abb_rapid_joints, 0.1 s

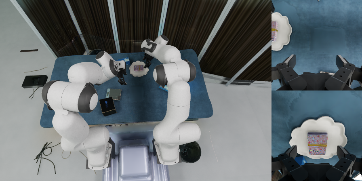R joints 0 40 3 -94 31 131 26, 684 -139 77, 0 42 -91, -100 -1 -1, 85. L joints 7 5 -25 -136 -38 143 57, 480 31 155, -1 -42 -91, -100 0 1, 85. Camera -165 -25 1181, 46 -2 -89, -6 -100 -1
T_ROB_R: MoveAbsJ [0.1,40.0,3.4,-93.8,30.9,130.7,26.2], vmax, fine, tool0;
T_ROB_R: g_MoveTo 85.0;
T_ROB_L: MoveAbsJ [6.9,5.5,-24.9,-136.1,-37.6,142.6,57.1], vmax, fine, tool0;
T_ROB_L: g_MoveTo 85.0;

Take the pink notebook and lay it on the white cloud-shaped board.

T_ROB_R: MoveAbsJ [0.0,38.6,3.0,-94.2,30.2,129.2,26.6], vmax, fine, tool0;
